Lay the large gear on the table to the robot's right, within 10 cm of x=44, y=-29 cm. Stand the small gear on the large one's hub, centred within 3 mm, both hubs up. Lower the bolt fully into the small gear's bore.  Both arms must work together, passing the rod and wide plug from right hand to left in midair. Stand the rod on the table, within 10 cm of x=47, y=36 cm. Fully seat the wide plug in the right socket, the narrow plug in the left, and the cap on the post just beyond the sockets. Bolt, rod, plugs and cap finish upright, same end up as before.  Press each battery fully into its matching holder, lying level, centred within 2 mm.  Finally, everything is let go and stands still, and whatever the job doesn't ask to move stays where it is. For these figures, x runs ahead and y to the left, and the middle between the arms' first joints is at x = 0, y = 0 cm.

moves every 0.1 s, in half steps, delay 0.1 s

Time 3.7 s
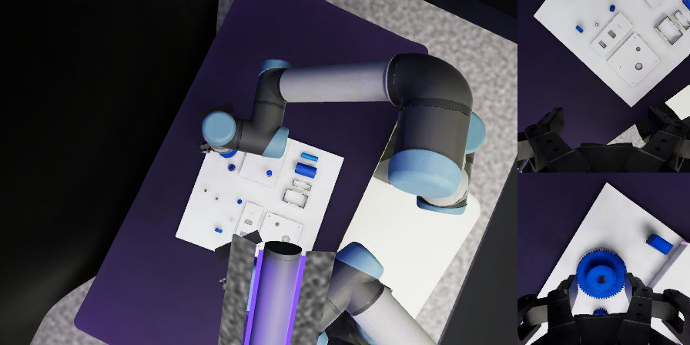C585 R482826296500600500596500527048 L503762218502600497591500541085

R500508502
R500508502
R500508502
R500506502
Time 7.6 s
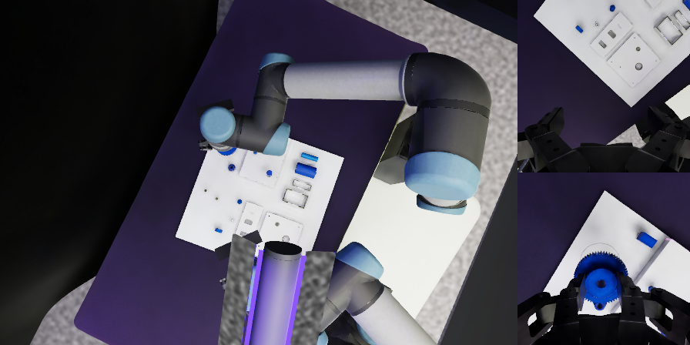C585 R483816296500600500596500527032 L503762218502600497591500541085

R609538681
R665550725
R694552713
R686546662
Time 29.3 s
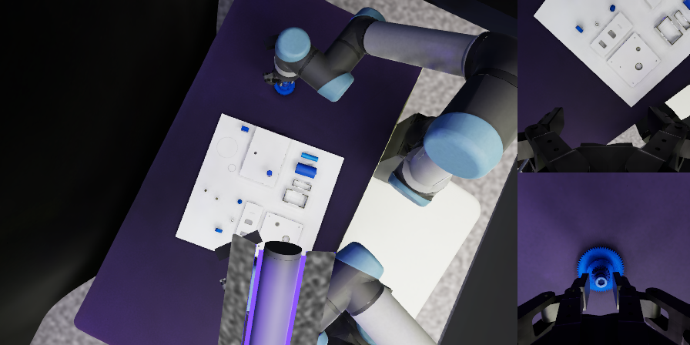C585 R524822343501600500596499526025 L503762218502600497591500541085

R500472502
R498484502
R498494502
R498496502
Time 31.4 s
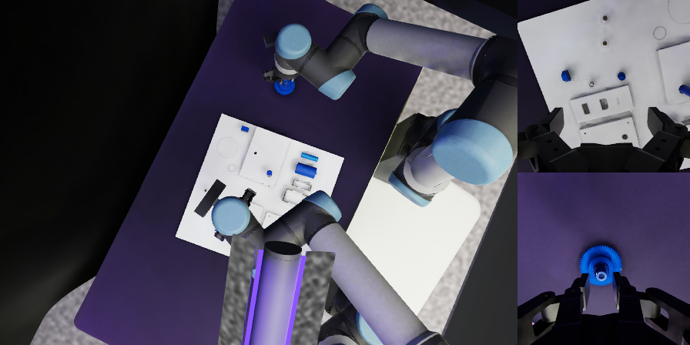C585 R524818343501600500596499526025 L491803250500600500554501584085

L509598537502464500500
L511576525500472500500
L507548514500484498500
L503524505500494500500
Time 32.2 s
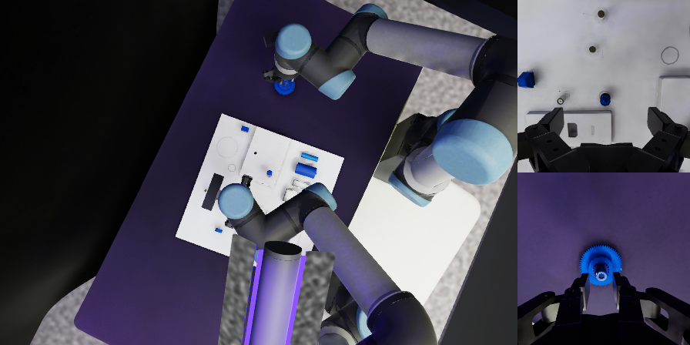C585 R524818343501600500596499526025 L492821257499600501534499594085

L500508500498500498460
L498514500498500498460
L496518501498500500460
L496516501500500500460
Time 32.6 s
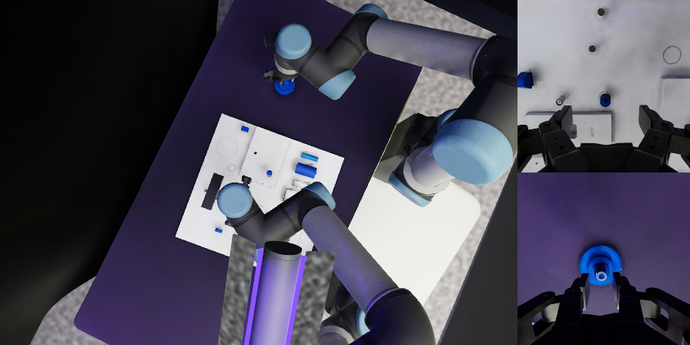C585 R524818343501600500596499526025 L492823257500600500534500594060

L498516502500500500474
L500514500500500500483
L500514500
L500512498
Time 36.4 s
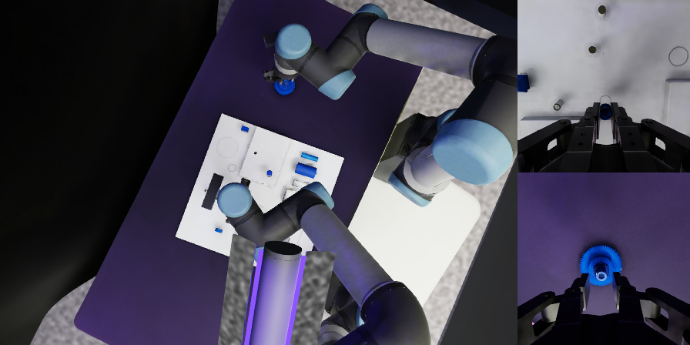C585 R524818343501600500596499526025 L491825257500600500534500594012

L499496504
L497496503
L497496503
L497496503
hold
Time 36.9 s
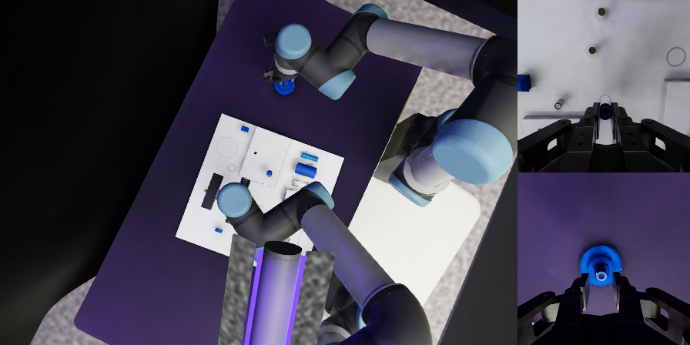C585 R524818343501600500596499526025 L491824257500600500534500594012

hold
L487500473
L470500422
L462502398
L476502429
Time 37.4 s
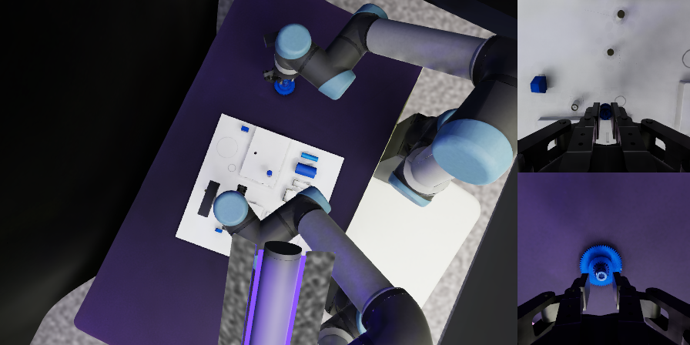C585 R524818343501600500596499526025 L487824247500600500534500594012

L493502476
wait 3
L502504498
L502506498
L502508498
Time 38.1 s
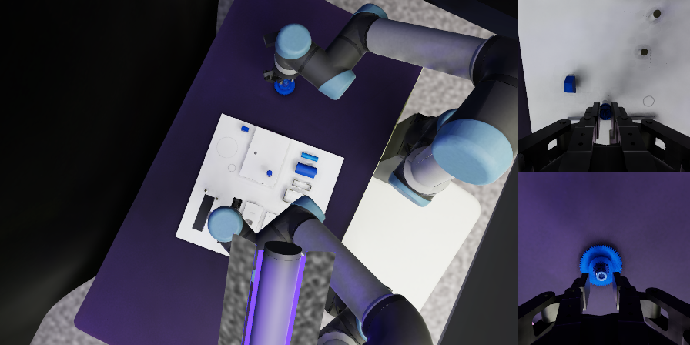C585 R524818343501600500596499526025 L486825244499600500534500594012

L502508498
L502508498
L502508498
L502508498
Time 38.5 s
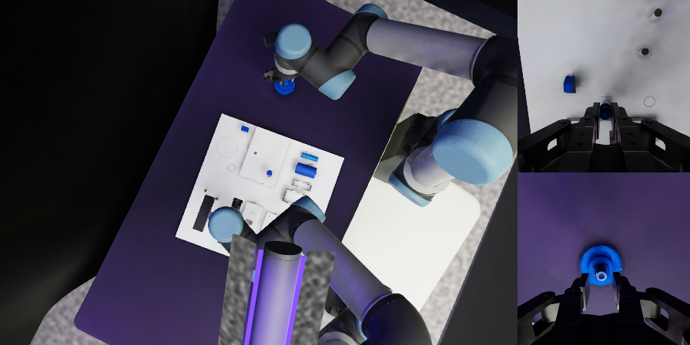C585 R524818343501600500596499526025 L486825244499600500534500594012

L502510498
L502510498
L502510498
L503508497
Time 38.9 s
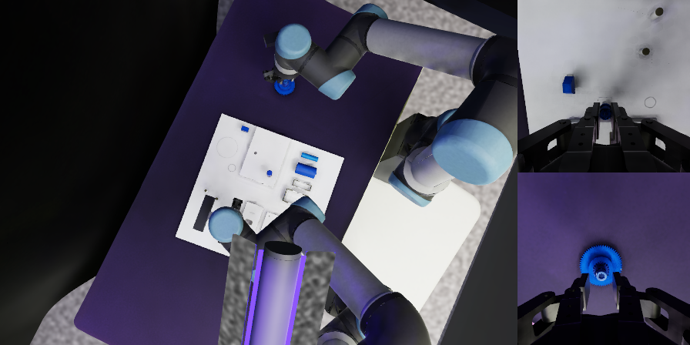C585 R524818343501600500596499526025 L486826244499600500534500594012

L502508498
L500506500
L500506502
L500504500
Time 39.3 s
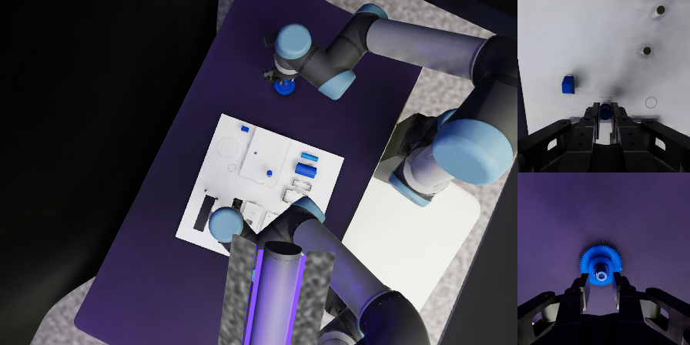C585 R524818343501600500596499526025 L486827244499600500534500594012

hold
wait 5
L500500500500500500514
L500500500500500500514
L500500500500500500514
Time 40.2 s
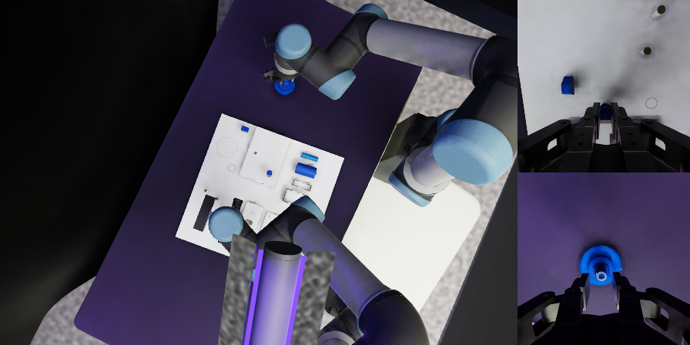C585 R524818343501600500596499526025 L486827244500600500534500594016

L500500500500500500505
L500488500
L500476500
L500466502
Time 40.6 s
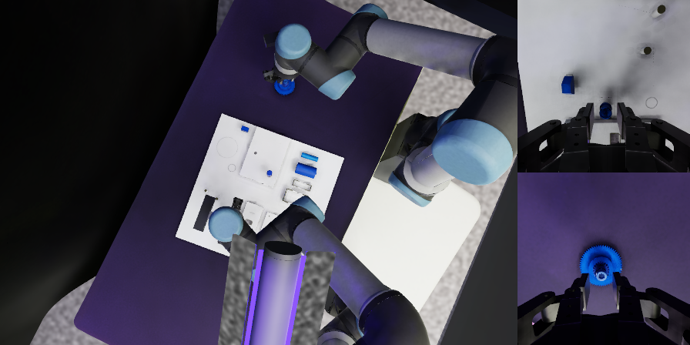C585 R524818343501600500596499526025 L486826244500600500534500594026

L500464502
L500468502
L500478502
L498490502
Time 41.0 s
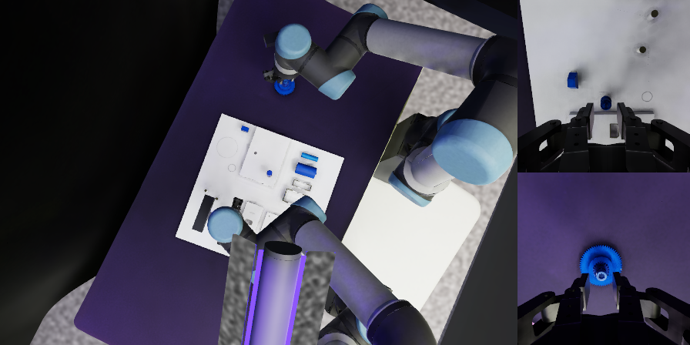C585 R524818343501600500596499526025 L487821244500600500534500594026

L497494503
L497494503
L499496504
L500496502
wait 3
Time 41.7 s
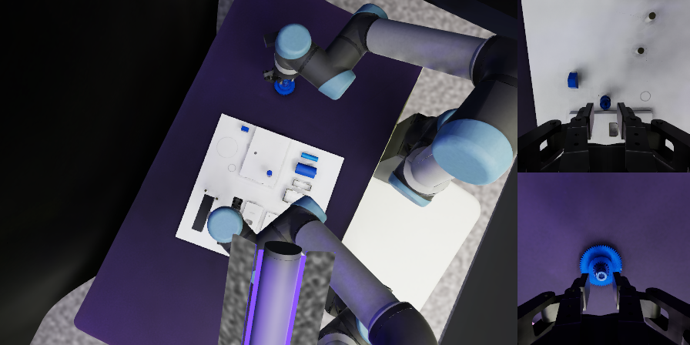C585 R524818343501600500596499526025 L486820244500600500534500594026

hold
L488500491500504500500
L461504473500512500500
L438506454500518500500
L442508455500518500500
L469504475500510500500
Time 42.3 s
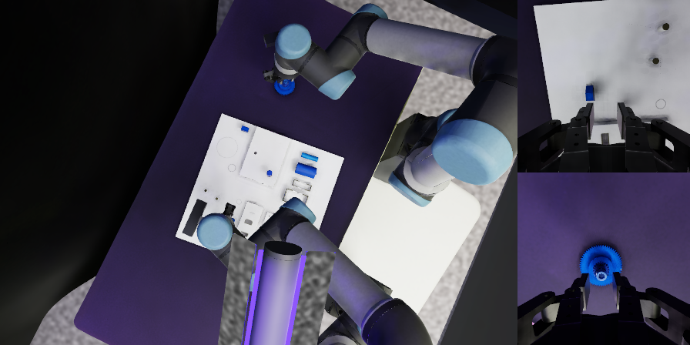C585 R524818343501600500596499526025 L478821238499600500542500591026

L490504492
hold
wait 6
L500506500500492500500
L498510500500484500500
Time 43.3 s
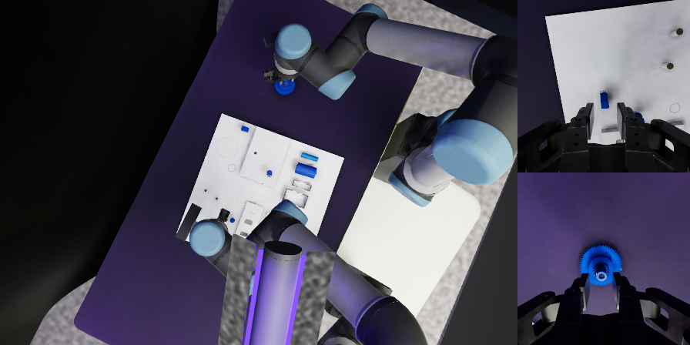C585 R524818343501600500596499526025 L477821237499600500543500590026

L498514500500480500500
L498514498500482500500
L500512498500488500500
L503510497500494500500
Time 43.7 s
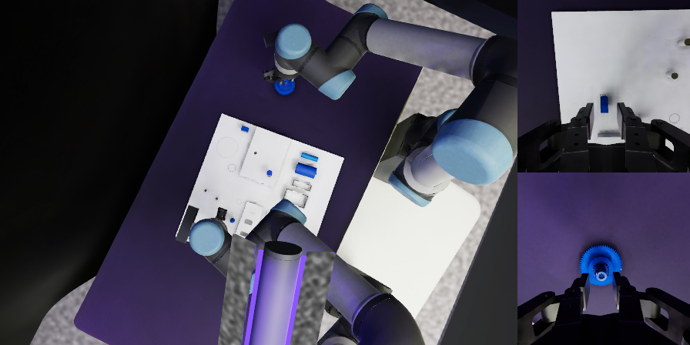C585 R524818343501600500596499526025 L476823237499600501533500594026

L503512497
L503512497
L503512497
L505510497
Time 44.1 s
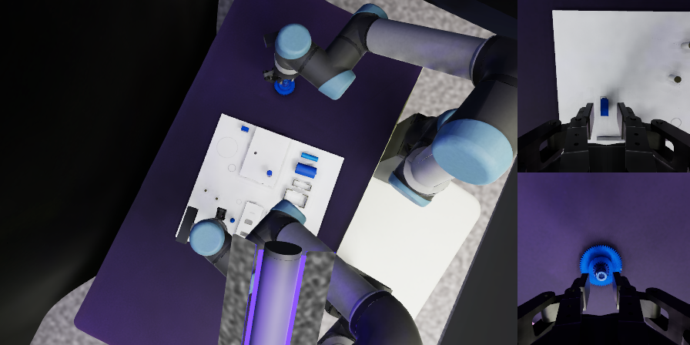C585 R524818343501600500596499526025 L476825237499600501532500595026

L505512497
L505510497
L505510497
L505508497
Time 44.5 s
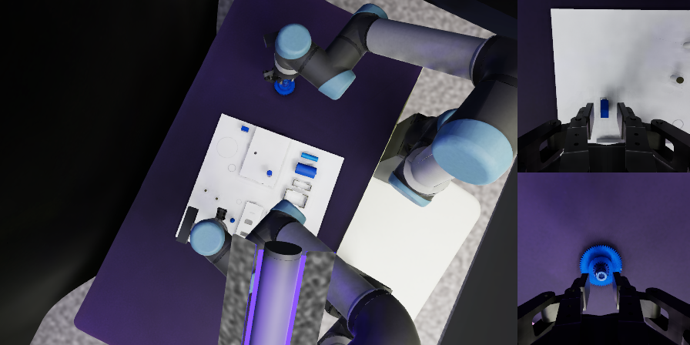C585 R524818343501600500596499526025 L476826237499600501532500595026

L503510497
L503510497
L505510497
L505508497
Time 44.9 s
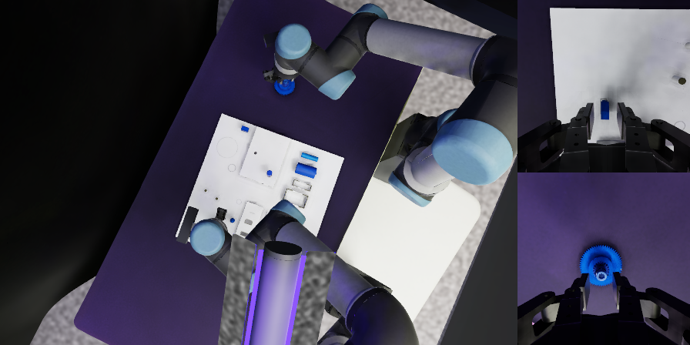C585 R524818343501600500596499526025 L476827237499600501532500595026

L505508497
L505510497
L505510497
L503508497
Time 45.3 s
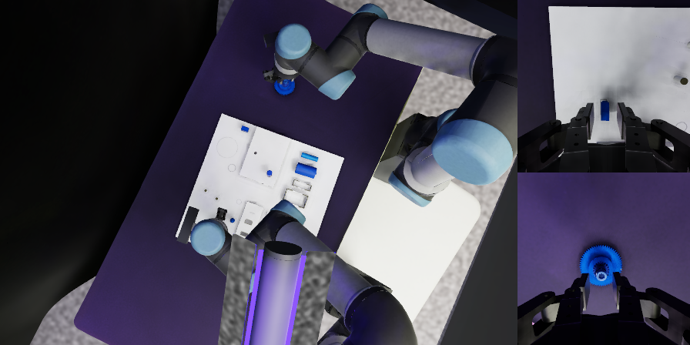C585 R524818343501600500596499526025 L476828237499600501532500595026

L502504498
L504504499
L504502499
L502502498
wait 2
L502500498500500500475
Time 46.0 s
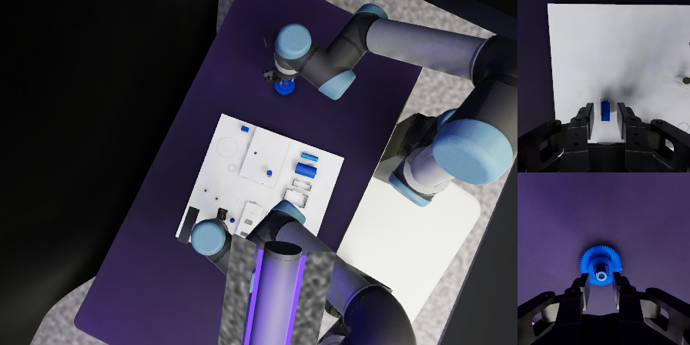C585 R524818343501600500596499526025 L476828237499600501532500595026

L502500498500500500475
L500500500500500500476
L500498502500500500491
L500498500500500500491
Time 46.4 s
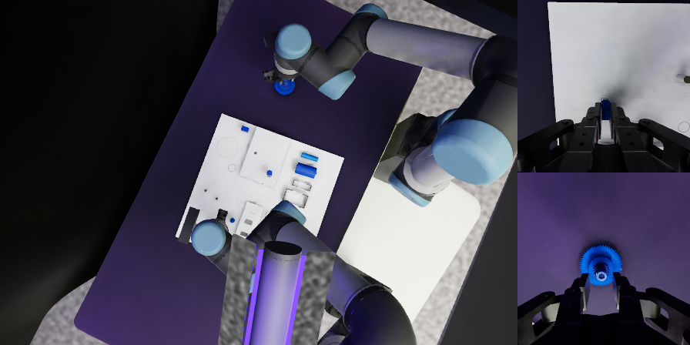C585 R524818343501600500596499526025 L476829237499600501532500595009

L500498500500500500491
L500486500
L500476500
L500466500
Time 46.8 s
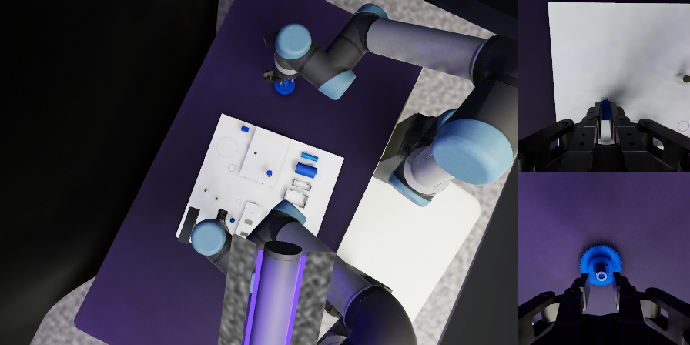C585 R524818343501600500596499526025 L477827237499600500532500595009

L498474502
L498484502
L498494502
L498496502
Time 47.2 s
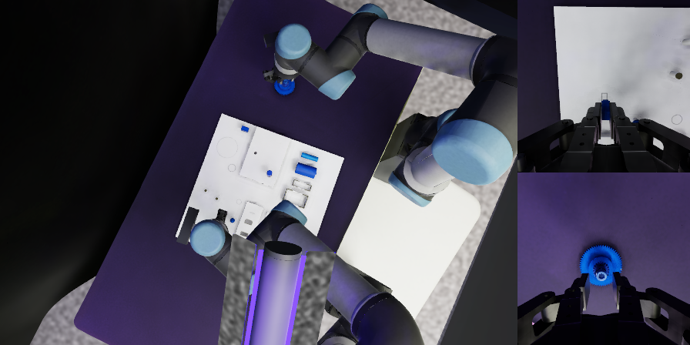C585 R524818343501600500596499526025 L477824237499600500532500595009

hold
hold
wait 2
L539500498
L609504488
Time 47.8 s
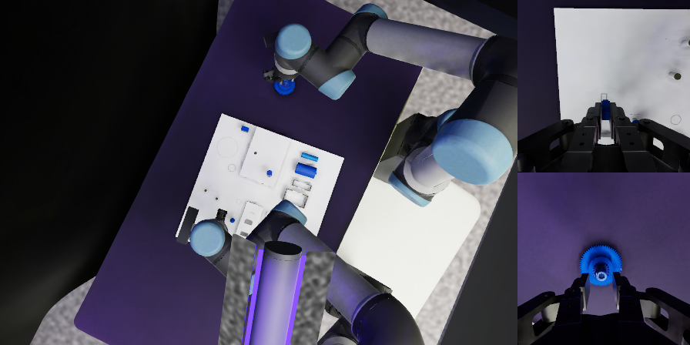C585 R524818343501600500596499526025 L477824237499600500532500595009

L637508480500502500491
L591506485
L528504494
hold
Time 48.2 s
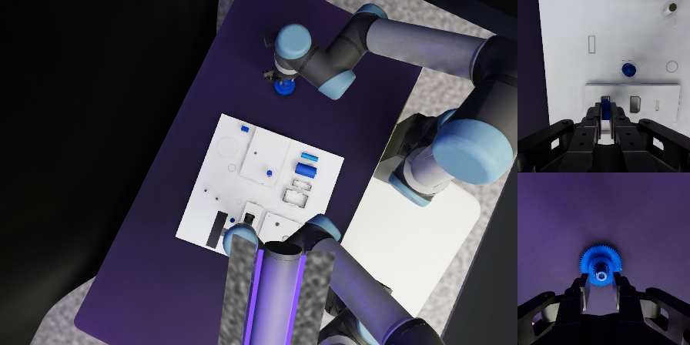C585 R524818343501600500596499526025 L494824234499600501533500594009

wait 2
L502506500
L502508498
L502510498
L502510498
L500510498
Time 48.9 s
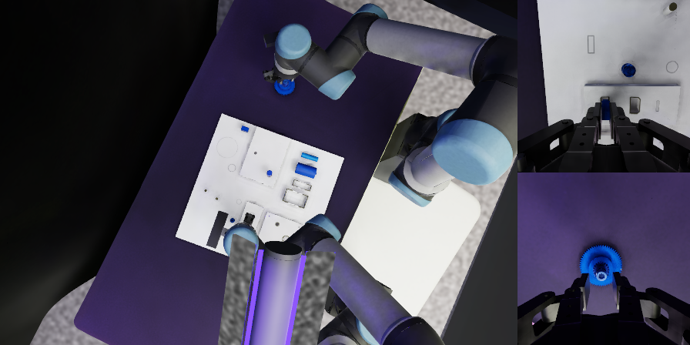C585 R524818343501600500596499526025 L495825234499600501533500594009

L502508498
L503508497
L503508497
L503510497
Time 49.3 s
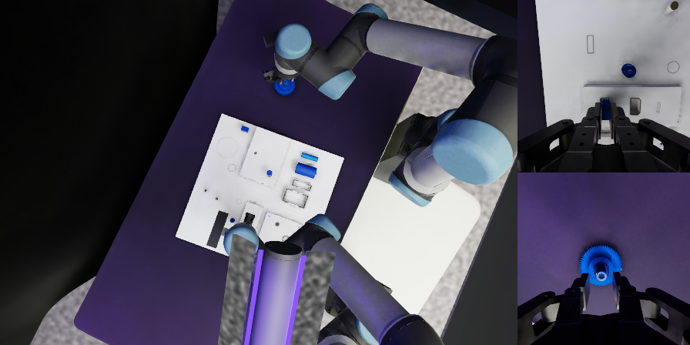C585 R524818343501600500596499526025 L495826234499600501533500594009

L503508497
L502508498
L500508498
L500508500
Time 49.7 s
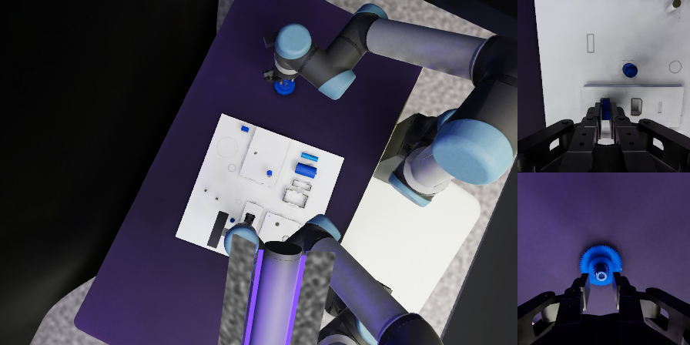C585 R524818343501600500596499526025 L495827234499600501533500594009

L500508500
L500508500
L500506500
hold
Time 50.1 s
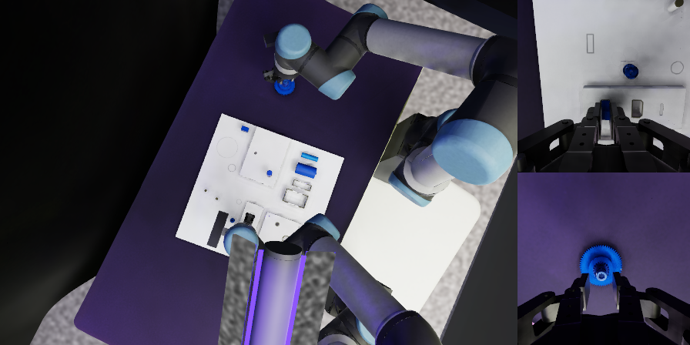C585 R524818343501600500596499526025 L495828234499600500533500594009

hold
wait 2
L500502500500500500516
L500500500500500500516
L500500500500500500516
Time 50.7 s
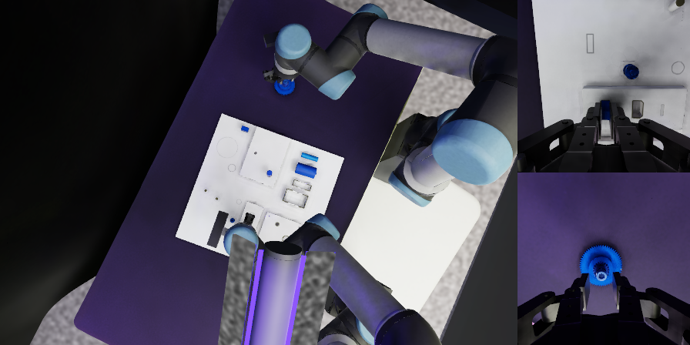C585 R524818343501600500596499526025 L495828234499600501533500594018

L500500500500500500506
L500488500500500500505
L500476500500500500505
L500466500500500500505
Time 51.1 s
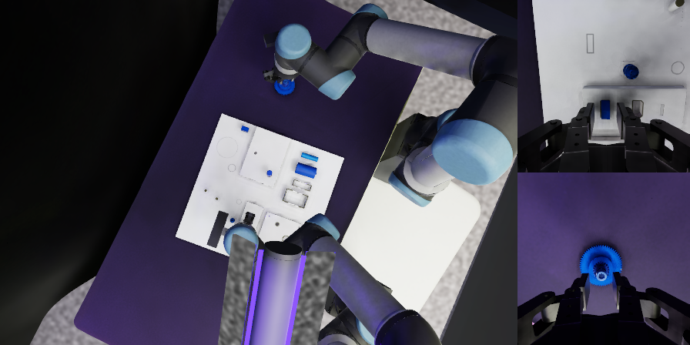C585 R524818343501600500596499526025 L495827234499600500533500594029

L500464500
L500464500
L500476502
L500488502
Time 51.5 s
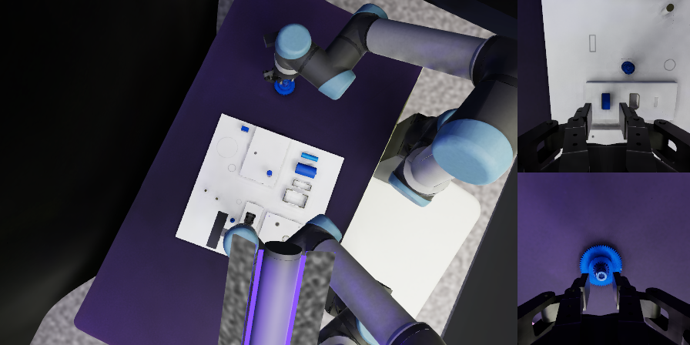C585 R524818343501600500596499526025 L495822234499600500533500594030

L500496502
L498496502
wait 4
L500500502502502500500
L496502509506506501500
L492506519514512503500
L488508526522518503500
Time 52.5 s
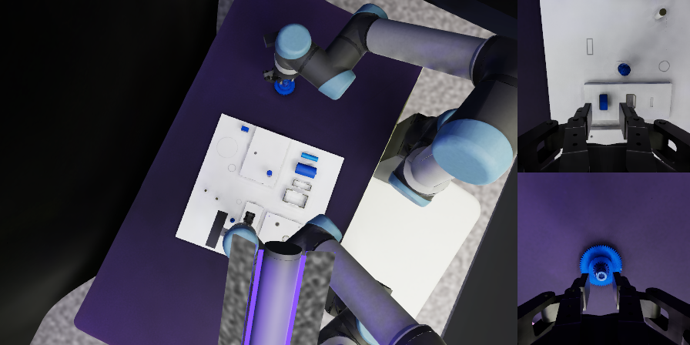C585 R524818343501600500596499526025 L494821235499600503535498594030

L486510530527524506500
L483506533531530509500
L480504535534534513500
L480496535537538518500
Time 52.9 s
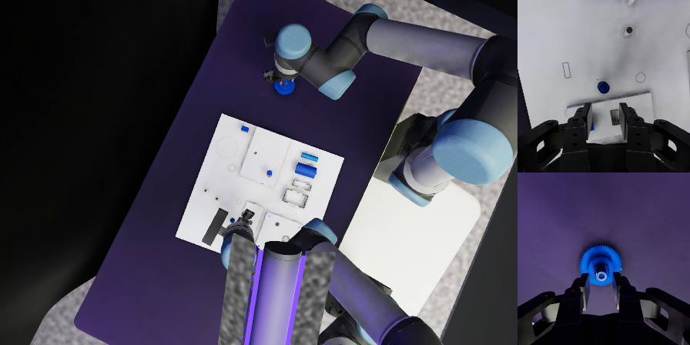C585 R524818343501600500596499526025 L491821242496598521550484585030

L481490533540540523500
L482482529539542529500
L485476521538542533500
L488468516535540536500
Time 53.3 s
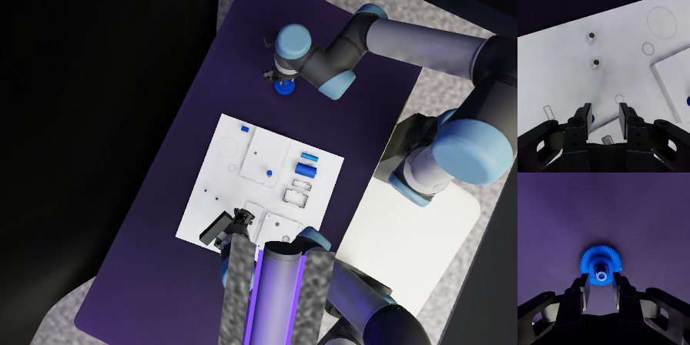C585 R524818343501600500596499526025 L487818248489588546572475565030

L494464509532540540500
L497462503530536541500
L502464498526532540500
L507466495521528535500
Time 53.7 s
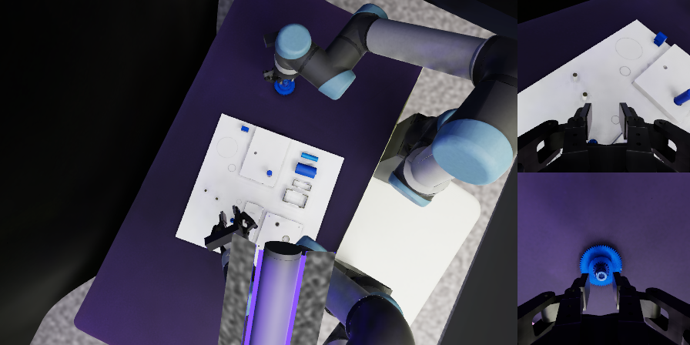C585 R524818343501600500596499526025 L485810250482571568592487538030

L509472494516522530500
L508480493511516525500
L506490493507510516500
L505498495503504507500
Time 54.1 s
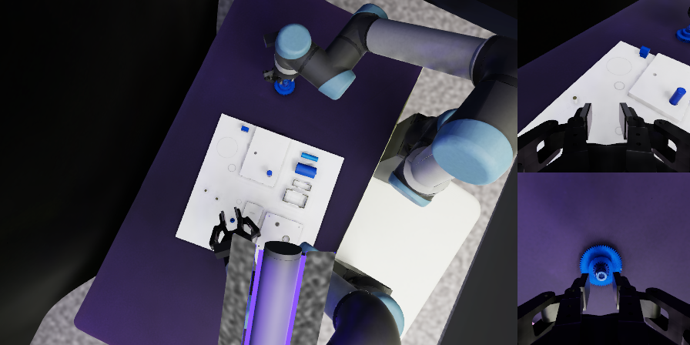C585 R524818343501600500596499526025 L486805250479562576596499527030

L505502497
L502504498
L502504498
L502504498
